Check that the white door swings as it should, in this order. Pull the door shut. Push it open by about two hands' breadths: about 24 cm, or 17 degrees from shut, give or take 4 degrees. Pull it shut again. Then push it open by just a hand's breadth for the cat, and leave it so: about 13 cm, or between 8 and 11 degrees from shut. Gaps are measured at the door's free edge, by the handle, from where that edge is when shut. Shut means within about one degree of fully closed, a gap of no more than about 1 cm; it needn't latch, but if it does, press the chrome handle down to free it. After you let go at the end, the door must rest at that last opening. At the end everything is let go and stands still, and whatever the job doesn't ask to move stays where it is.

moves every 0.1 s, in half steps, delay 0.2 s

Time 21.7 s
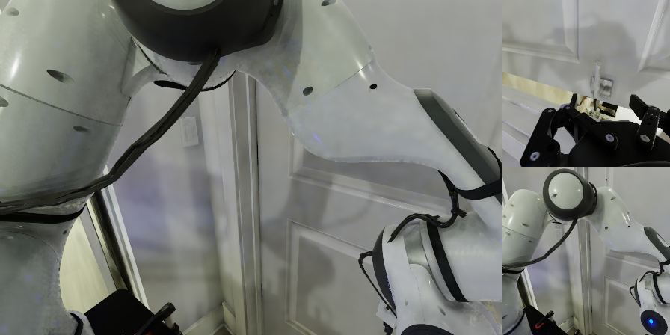C524 R606605337569541560524409535088e487490316

hold
hold
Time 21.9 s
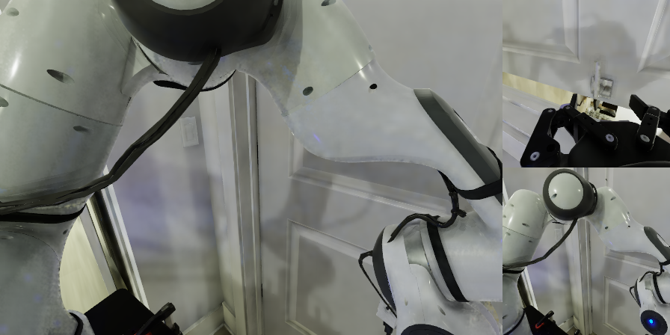C524 R606605337569541560524409535088e487490316

hold
hold
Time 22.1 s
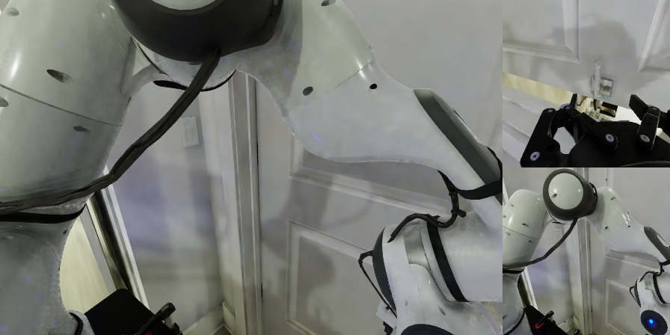C524 R606605337569541560524409535088e487490316

hold
hold
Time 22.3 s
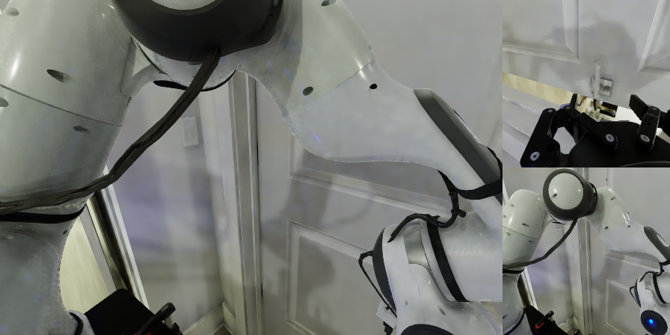C524 R606605337569541560524409535088e487490316

done
